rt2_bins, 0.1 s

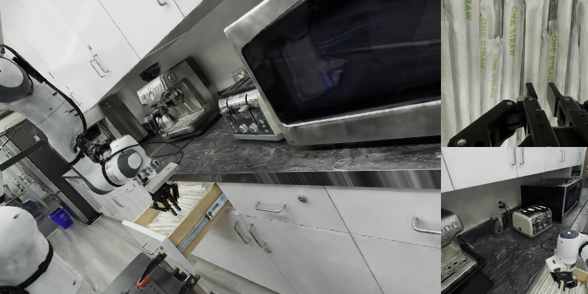R 385 256 -95, -1 1 -100, -100 -7 1, 19. Camera 138 -698 333, 49 81 -32, 62 -58 -53

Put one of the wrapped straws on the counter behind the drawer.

0 128 128 128 128 128 128 198
